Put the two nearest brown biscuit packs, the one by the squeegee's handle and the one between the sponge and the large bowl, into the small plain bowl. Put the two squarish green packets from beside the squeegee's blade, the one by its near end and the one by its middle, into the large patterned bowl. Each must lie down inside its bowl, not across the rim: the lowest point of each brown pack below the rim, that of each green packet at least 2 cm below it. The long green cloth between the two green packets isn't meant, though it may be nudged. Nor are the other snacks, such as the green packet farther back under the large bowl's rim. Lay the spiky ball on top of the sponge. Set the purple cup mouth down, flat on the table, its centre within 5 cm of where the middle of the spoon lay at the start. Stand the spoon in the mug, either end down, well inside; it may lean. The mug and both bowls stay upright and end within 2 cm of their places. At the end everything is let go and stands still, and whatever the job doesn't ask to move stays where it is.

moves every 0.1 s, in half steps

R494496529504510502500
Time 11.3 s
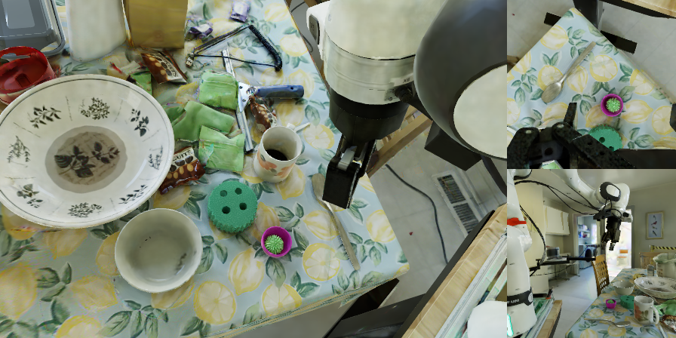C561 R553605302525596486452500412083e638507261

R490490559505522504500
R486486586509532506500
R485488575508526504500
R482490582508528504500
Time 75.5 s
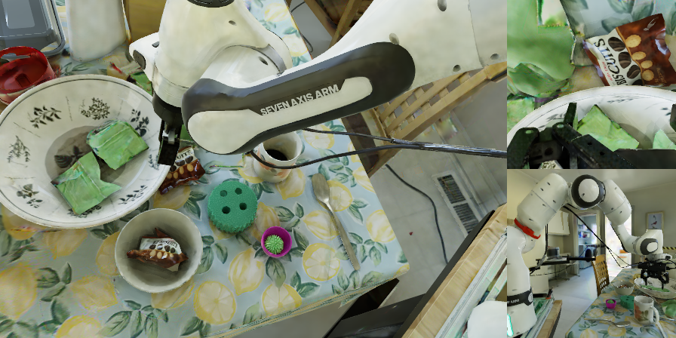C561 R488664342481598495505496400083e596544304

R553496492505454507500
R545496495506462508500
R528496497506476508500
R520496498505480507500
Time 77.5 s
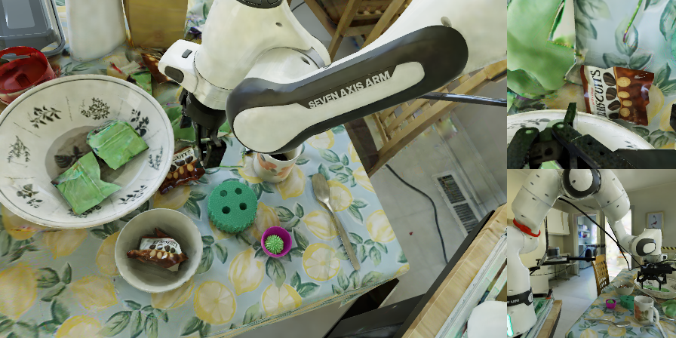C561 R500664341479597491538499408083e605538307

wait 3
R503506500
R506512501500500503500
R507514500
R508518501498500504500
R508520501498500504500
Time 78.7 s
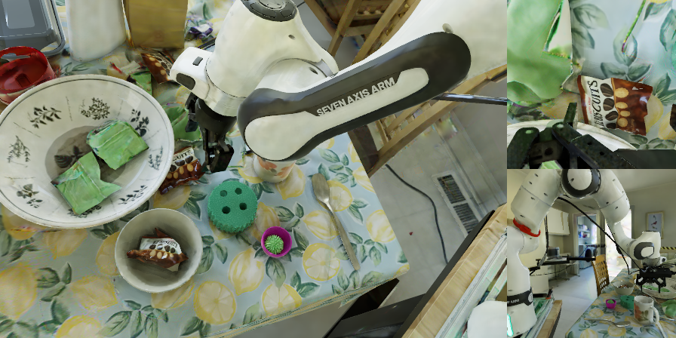C561 R503667341477597491539501408083e606538308

R497524495495500503500
R492526496
R488526494
R488528494
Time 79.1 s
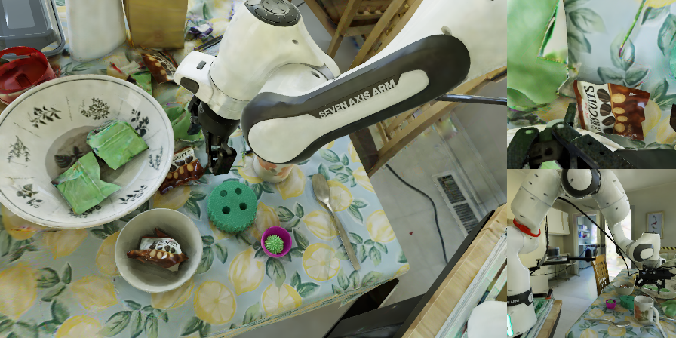C561 R503669340476597490539500408083e607538309

R487530495
R487530495
R485532496
R485532496
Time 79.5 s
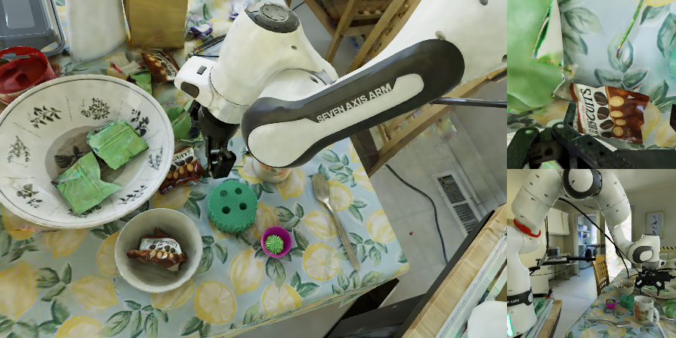C561 R503671339476596489539499408083e606539310

R483532497
R483532500
R484534502
R483534504
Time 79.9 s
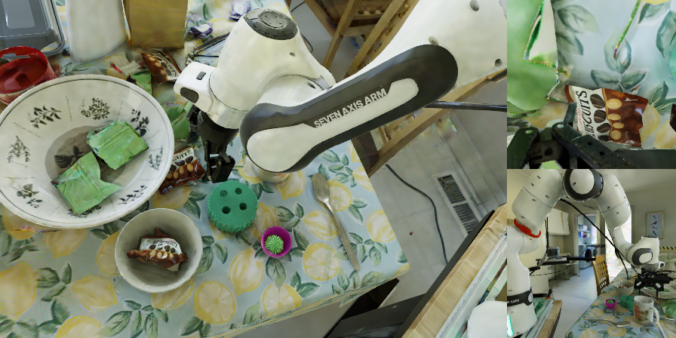C561 R503673338475596488539499408083e605541310

R482534506
R480536507
R480534507
R477536509
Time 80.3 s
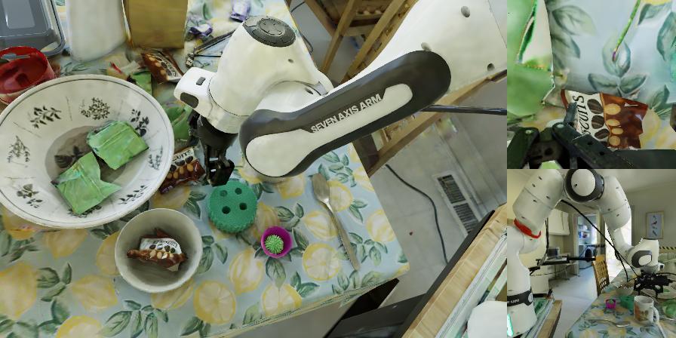C561 R503675337475596488539499408083e605542311

R477536512
R477532512
R476530517
R476530522
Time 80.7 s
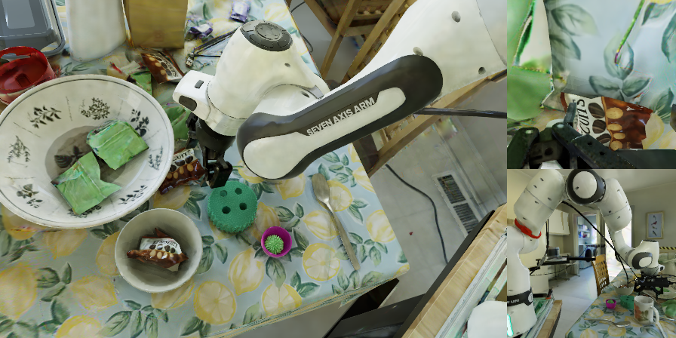C561 R502677338475596488539499408083e604544311

R476530525
R474530526
R476532525
R476534522
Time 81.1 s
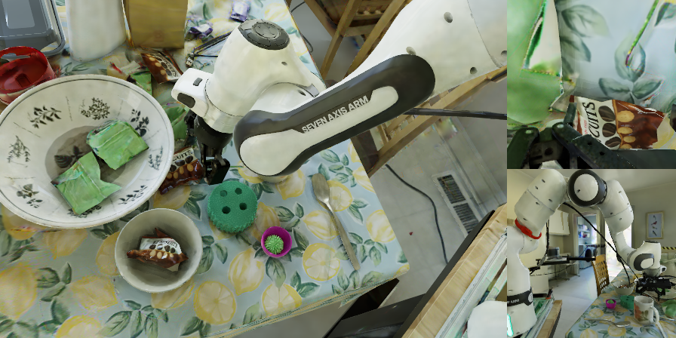C561 R501679340475596489538499408083e603546312

R480536520
R480538517
R480536514
R482532513
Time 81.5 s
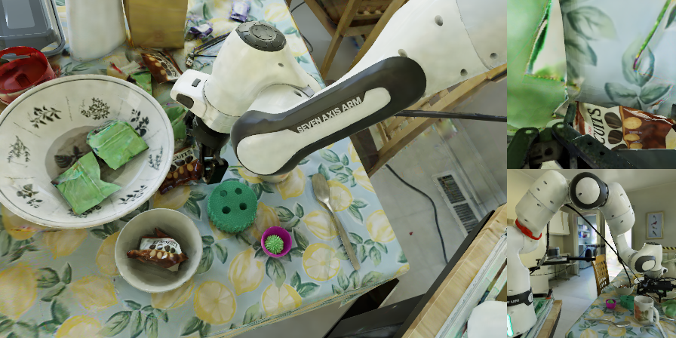C561 R501681341475596488538499408083e602548313

R483530510
R485530510
R485530510
R485530510
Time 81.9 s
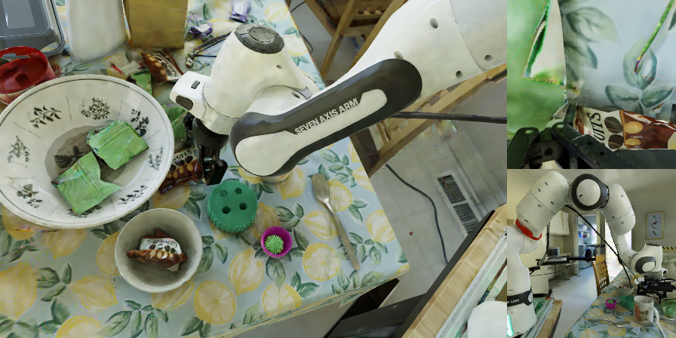C561 R501682341475596488539499408083e602549314

R484530512
R483530510
R484530509
R484530509
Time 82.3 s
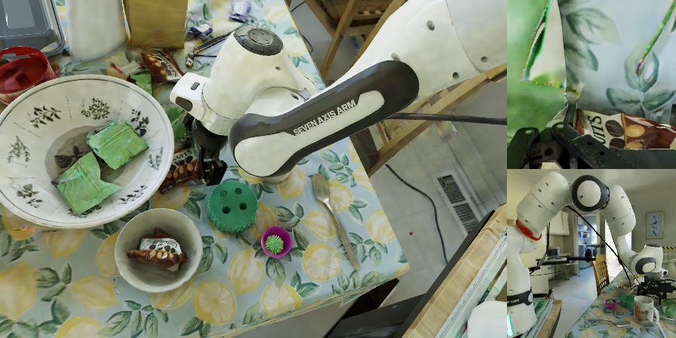C561 R501683341475596488539499408083e601549314

R484530509
R484530509
R484532509
R484532509
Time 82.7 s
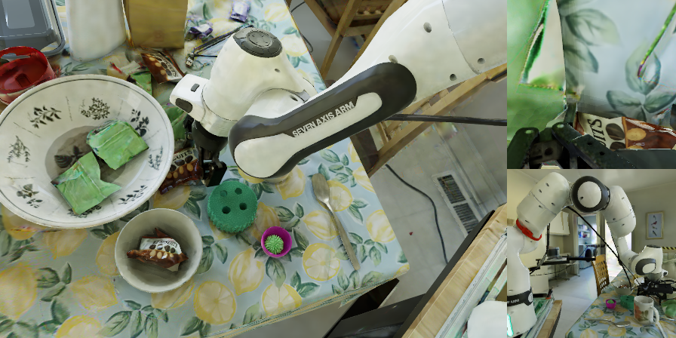C561 R501684341475596488539499408083e601550314

R484532509
R484532509
R484532509
R484532509
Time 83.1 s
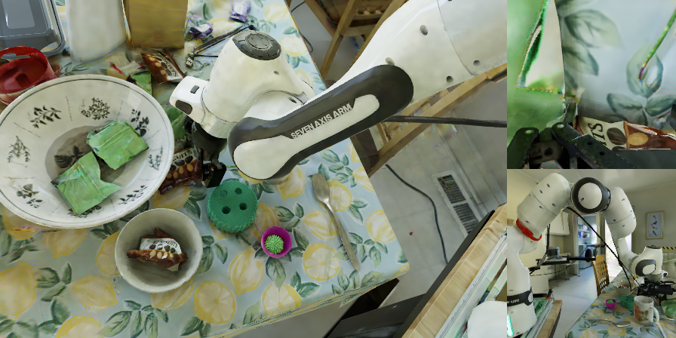C561 R501686341475596488539499408083e601551314

R485532510
R500500500
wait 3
R502500499
R502498499
R500498500500500500495
R500498500500500500495
R500498500500500500492
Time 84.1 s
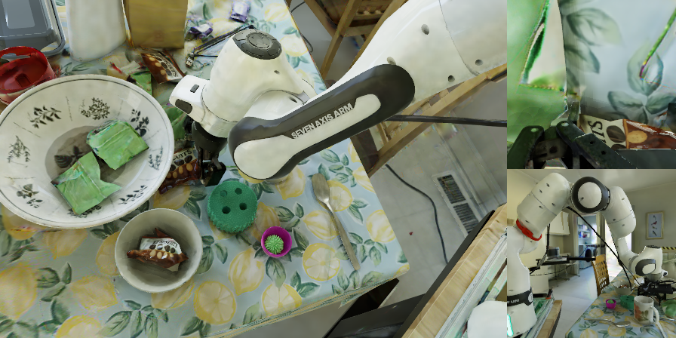C561 R500685341475596489539499408078e601550314

hold
R502500499499500498486
R502500499499500498488
R502500499499500498488
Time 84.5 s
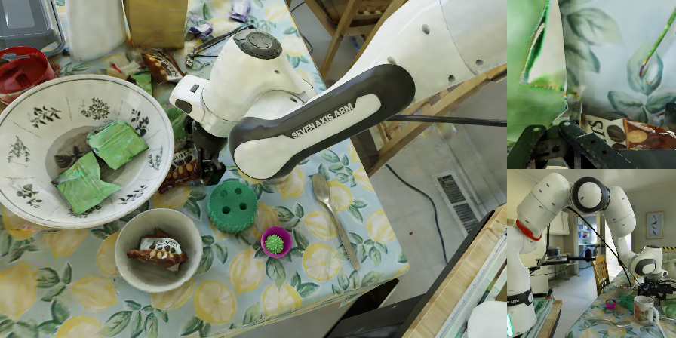C561 R500685341475596489539499408075e601550314

R502500499499500498488
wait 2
R508496501
R517492503501500494490
R529486506503500490490
R541480510505500487490
R553474516506500484490
R559470517509502481490
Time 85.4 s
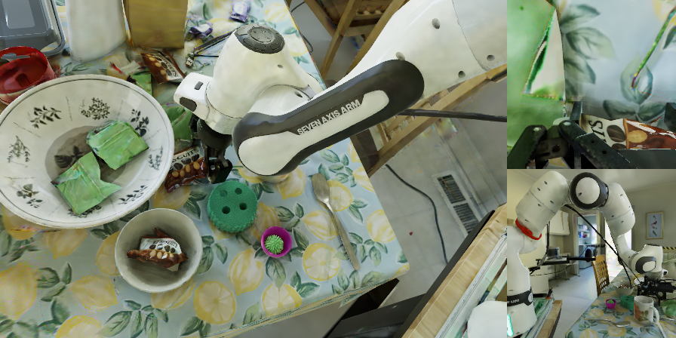C561 R505683342479597489540498408075e602547312

R567464518509502479490
R573462519513502476490
R576456517513504474490
R578452516513504474490
